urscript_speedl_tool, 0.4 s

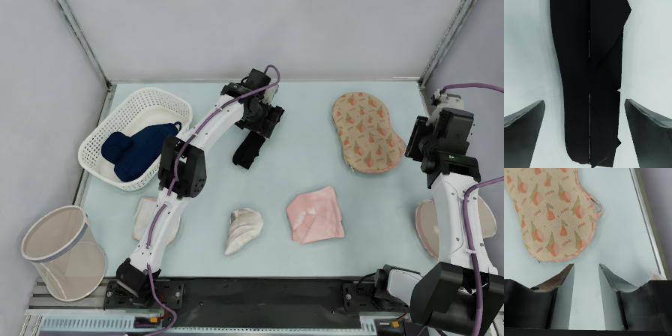R 401 746 499, 21 60 77, 97 0 -26, 28. L -12 911 679, 21 89 41, 88 1 -47, 87. Camera 963, -2 86 51, 100 2 0

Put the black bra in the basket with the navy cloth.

speedl(in_tool([0.000, 0.000, 0.000, 0.00, 0.00, 0.00]), a=5) # right
rq_move(174) # right
speedl(in_tool([-0.002, 0.000, 0.002, 0.00, 0.00, 0.00]), a=5) # left
rq_move(0) # left
